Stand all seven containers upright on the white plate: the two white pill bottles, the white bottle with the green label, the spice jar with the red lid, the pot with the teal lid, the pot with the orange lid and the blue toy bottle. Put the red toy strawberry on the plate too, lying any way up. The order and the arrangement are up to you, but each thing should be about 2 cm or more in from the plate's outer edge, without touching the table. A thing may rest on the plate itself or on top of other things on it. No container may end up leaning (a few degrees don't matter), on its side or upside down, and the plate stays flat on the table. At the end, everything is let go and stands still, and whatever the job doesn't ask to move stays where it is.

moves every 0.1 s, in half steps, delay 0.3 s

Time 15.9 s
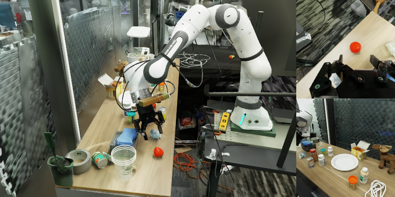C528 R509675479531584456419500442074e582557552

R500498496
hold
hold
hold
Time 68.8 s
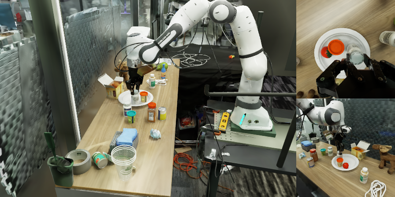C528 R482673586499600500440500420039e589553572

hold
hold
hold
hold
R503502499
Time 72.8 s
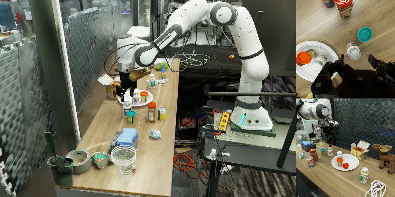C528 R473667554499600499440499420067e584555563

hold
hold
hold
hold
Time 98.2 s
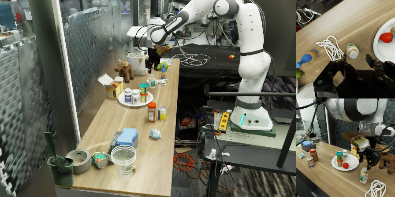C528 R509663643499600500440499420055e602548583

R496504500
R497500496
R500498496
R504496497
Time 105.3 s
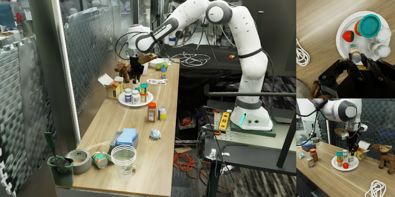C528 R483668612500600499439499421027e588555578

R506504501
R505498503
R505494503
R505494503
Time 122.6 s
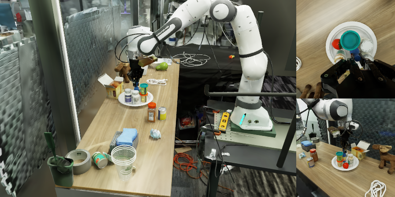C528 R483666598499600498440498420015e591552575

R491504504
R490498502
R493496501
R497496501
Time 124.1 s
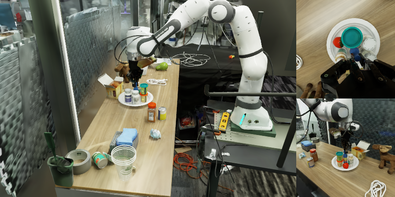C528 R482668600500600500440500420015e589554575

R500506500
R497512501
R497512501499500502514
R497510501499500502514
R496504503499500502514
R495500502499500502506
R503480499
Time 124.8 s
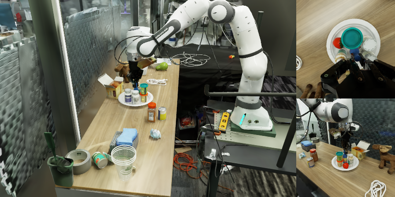C528 R483669600501600500440500420022e589554575

R511462497
R515440490
R519420481
R524420454499492502540
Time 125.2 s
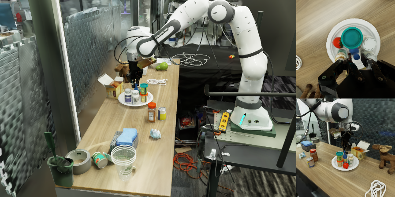C528 R482668600500600500440500420029e590553574

R527428428499488502540
R527452433497488501540
R540474424497484501531
R549488420497482501522
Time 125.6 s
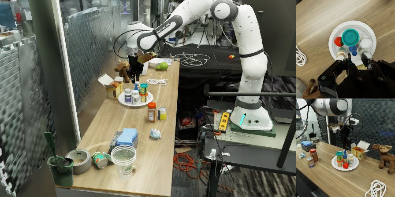C528 R483657597500600501442501419040e593550572

R556494414497478501513
R560494407496474503505
R559496405496472503500
R558498406497470505500
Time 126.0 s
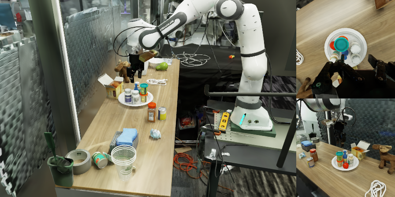C528 R486655586501600501448502415071e597547568

R558502406497470505500
R558504406496470507500
R557506408496470507500
R557508408494472506500
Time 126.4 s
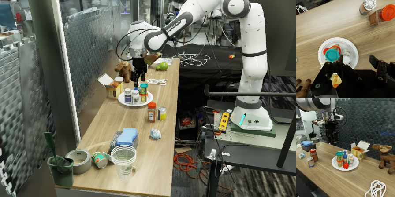C528 R492655572503600502460503409071e601544564

R557510408494472506500
R556510412494474506500
R543506439494482506500
R539506448496484507500
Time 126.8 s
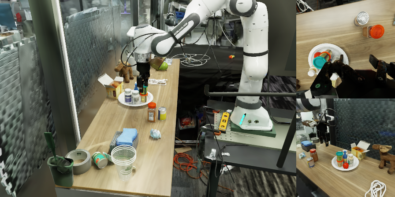C528 R498656559502600502473502404071e605541561

R535506455496486507500
R533508454495488504500
R532508456495488504500
R528504465495490504500
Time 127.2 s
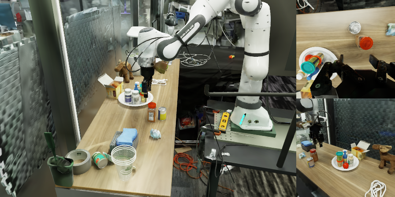C528 R502658550502600502481502402071e608540558

R523504474494492506500
R520506479494494506500
R519506481494496506500
R520508479494496506500
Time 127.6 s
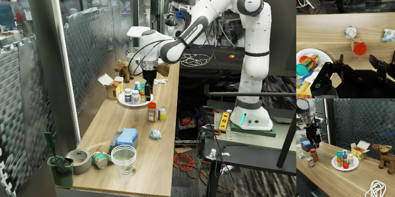C528 R504660544502600502485502401071e609540557

R519508476494496506500
R518508478495496504500
R517504482495498504500
R514500487495498504500
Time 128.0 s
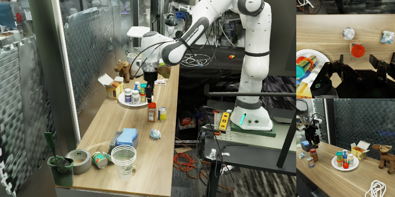C528 R505661542502600502486502401071e609540556

R512500490494500506500
R511500492494500506500
R513500493494500506500
R513498493495500504500
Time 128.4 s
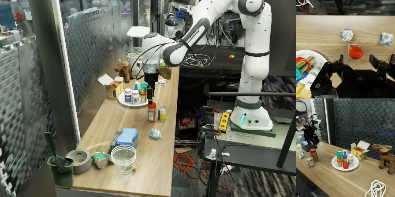C528 R506662541502600502487502401071e609540556

R513496498
R509494500
R505496503
R501498503
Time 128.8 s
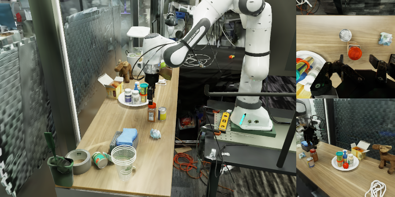C528 R507662540501600500487500401071e610539556

hold
hold
hold
hold
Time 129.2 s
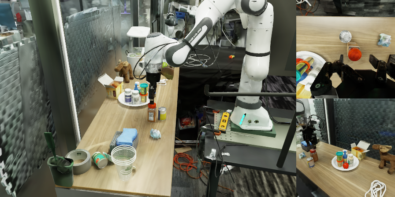C528 R508661540500600500487500401071e612539555

hold
hold
hold
hold
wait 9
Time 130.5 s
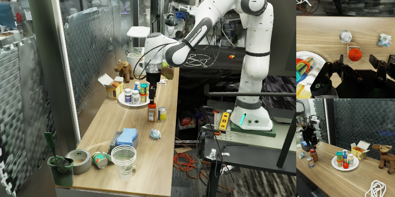C528 R508662540500600500487500401071e612539556

hold
hold
hold
R500512500
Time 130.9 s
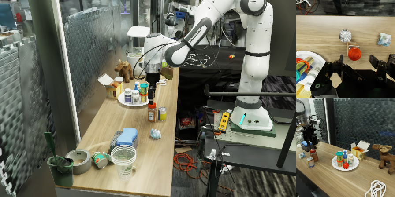C528 R507662540500600500487500401071e611539556

R496520500
R493528501
R493524501
R494522503
R497518505
R499518506
R501520507
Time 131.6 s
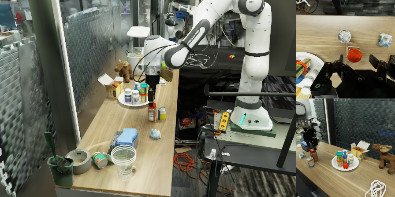C528 R507665539501600498487498401071e609540556

R503522508
R503518511
R503514511505500503500
R503508511505500503500
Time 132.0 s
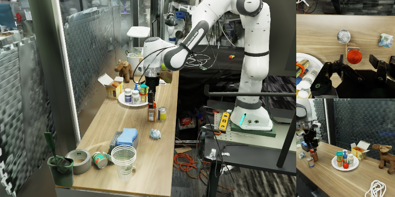C528 R507667539501600498488498401071e607541557

R505506512505500503500
R505504512505500503500
R505504512505500503460
R506504510505502503460
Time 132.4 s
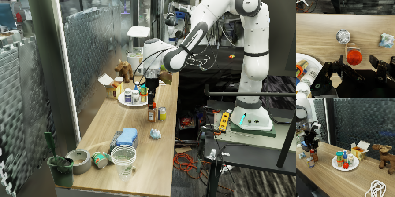C528 R507669539501600497488498401071e606541557

R504502509504502502460
R503500506504502502460
R503496504502502501460
R504496502502500501460
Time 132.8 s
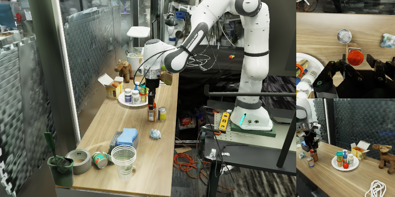C528 R507670540500600499488499401050e606541557

R504496502500500500460
R504496502500500500460
R504496500
R503496499
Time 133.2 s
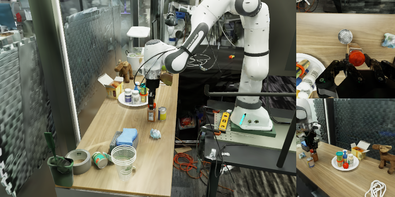C528 R507670540500600500488500401044e606541557

R502496496
R500496496
R499496497
hold
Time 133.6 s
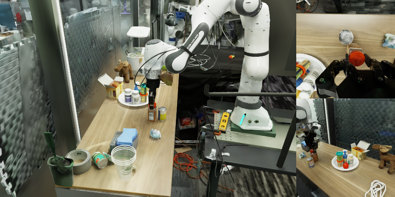C528 R507670541500600500487500401044e607541557

hold
hold
hold
R503482499
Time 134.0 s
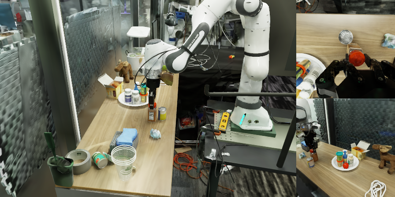C528 R507669541499600500488500401044e608540557

R506462501
R495432509
R488408519
R466394543
R448392565
R444410577
R445432579496498495490
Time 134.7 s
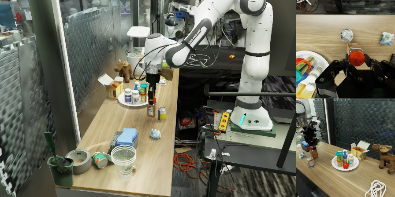C528 R506659543498600501487501401044e612539556

R449450575496496495490
R449462570496496495490
R447470571494496494490
R443474574494496494490
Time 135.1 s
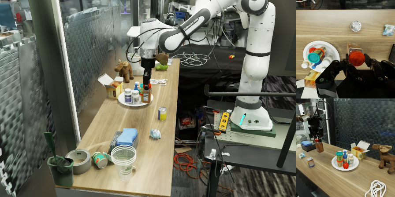C528 R499645555497600502486502401044e614538557

R438480578494496494490
R435484581494496494490
R435486581496496495490
R435492585497496494490
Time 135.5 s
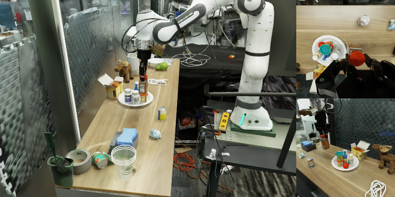C528 R494638567497600502486502401044e611539560

R434496587497496494490
R434498590498496495490
R433506593498496495490
R433512596498496495490
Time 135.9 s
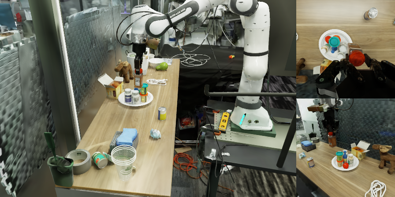C528 R487635578497600501486500401044e606542564

R433516598498496495490
R431530597500496496490
R430540594500496496490
R435546585500496496490
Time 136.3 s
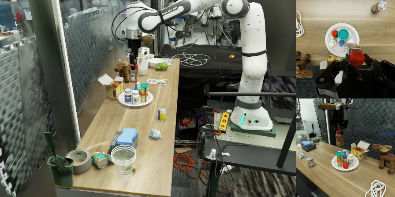C528 R480633590497600500486500401044e599546569

R442566576498496495490
R449582566500496496490
R461572552500496496490
R470584536
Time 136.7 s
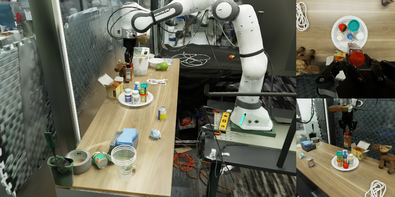C528 R473637601497600500486500401044e591552574

R476590524
R480588517
R490586511
R498580504
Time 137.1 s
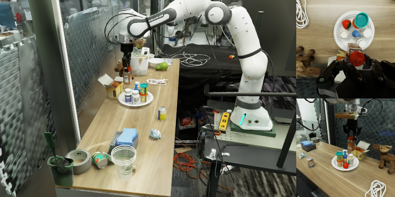C528 R470647606499600499486499401044e586557577

R504572500
R507562499
R506548501
R505544503
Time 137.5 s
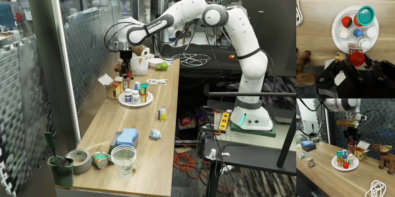C528 R469657605499600499487499401044e583560578

R502540505
R502540505
R503540506
R503540508
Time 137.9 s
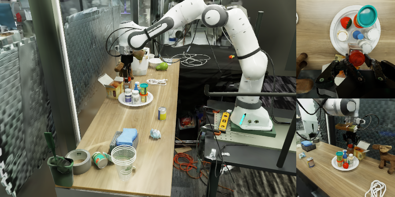C528 R471661604499600499488499401044e583560578

R503540508
R500536509
R499532511
R498528512
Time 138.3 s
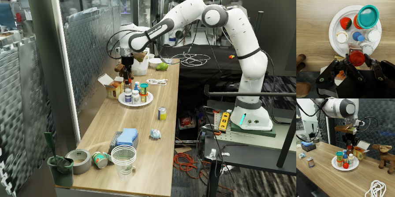C528 R471664603499600499488499401044e583560578

R496524512
R496524512
R496524512
R497522510
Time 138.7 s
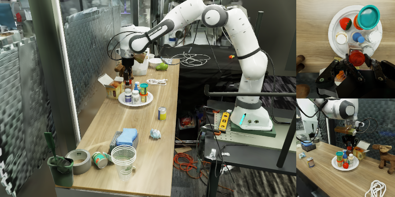C528 R472665603499600499488499401044e583560578

R498516508
R497506505
hold
R496494498
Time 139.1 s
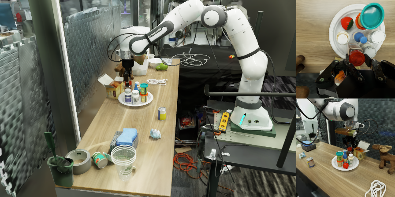C528 R472668605500600500488500401044e582561579

R497494496
R497494496
R497494496
R499496497
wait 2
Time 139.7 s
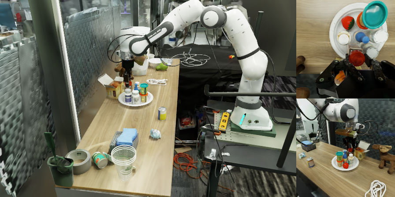C528 R471668605499600500488500401044e582562579

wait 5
R504506500
R506512501
R506512501499500497522
R506512501499500497522
R504508500501500498522
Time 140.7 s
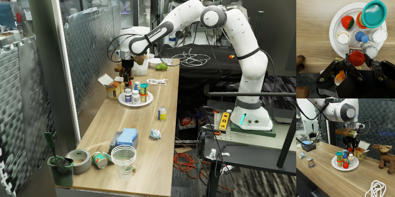C528 R471668605499600500488500401044e582562579

R502506501500500500515
R511488497500500500506
R519472494
R522442493
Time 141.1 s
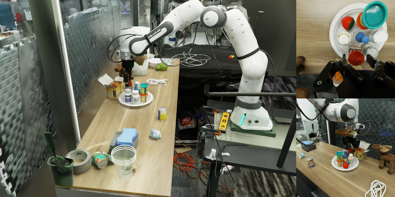C528 R471668605500600500488500401066e582561579

R524414492
R545404488500500500517
R563406479498500499517
R563426479498500499514
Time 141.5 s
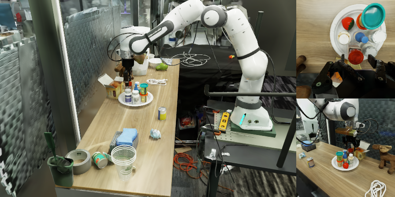C528 R472662605500600501488501401067e585559578

R557446478496500500505
R542470481
R529488484
R520498483493500501500
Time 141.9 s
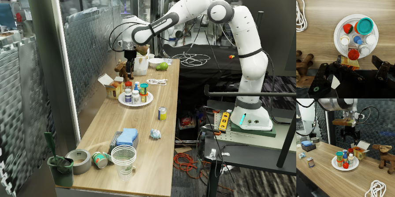C528 R477651605500600502488502401082e590554576

R515500485493500501500
R513500484495500502500
R512498486495500502500
R510496489
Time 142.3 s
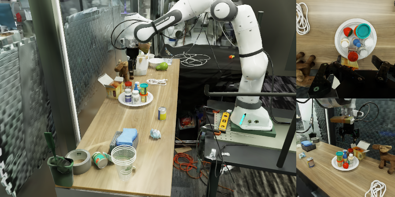C528 R480650604501600503488503401082e592551575

R506494494
R503496499
hold
R496502503
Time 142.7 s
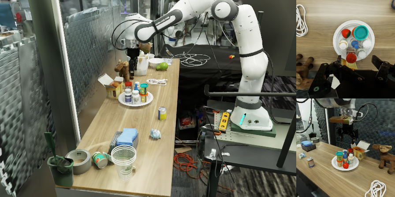C528 R481650602501600500487500401082e593551575

R496504503
R495502502
R496502503
R496500503
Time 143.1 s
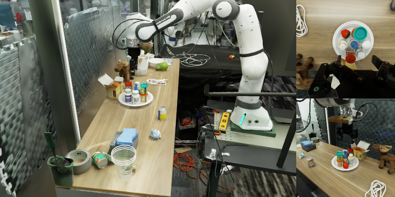C528 R481649602500600500488500401082e594550574

hold
hold
hold
hold
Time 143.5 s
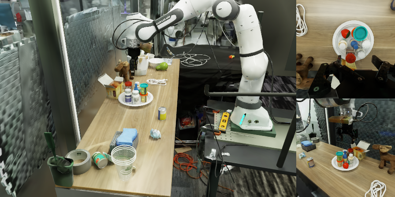C528 R481649602500600500488500401082e594550574

hold
hold
hold
hold
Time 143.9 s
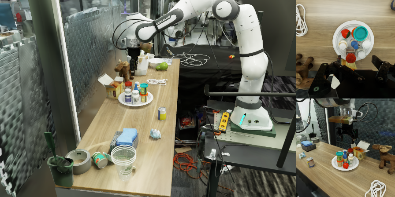C528 R481650602500600500488500401082e594550575

hold
hold
hold
hold
